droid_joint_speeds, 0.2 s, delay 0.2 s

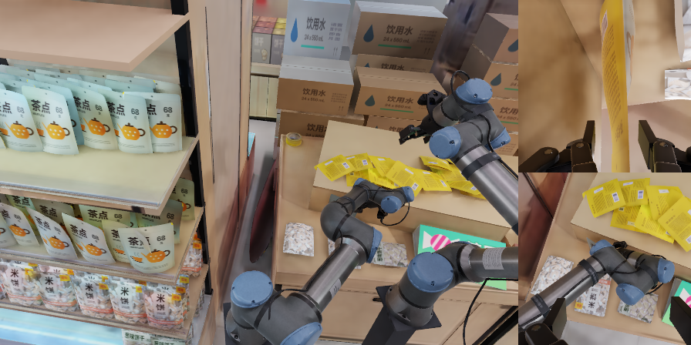R joints -71 -53 -111 -77 82 16, 372 -331 535, 50 1 -87, 1 -100 -1, 87. L joints -138 -181 -14 -91 139 68, 620 -315 -30, 45 63 -63, -82 57 -1, 40. Camera -501 368 1165, 76 -14 -64, -14 -99 5

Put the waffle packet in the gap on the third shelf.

[0.00, 0.00, 0.00, 0.00, 0.00, 0.00, 0.00, 0.00, -0.02, 0.03, -0.01, 0.00, 0.00, 0.59]
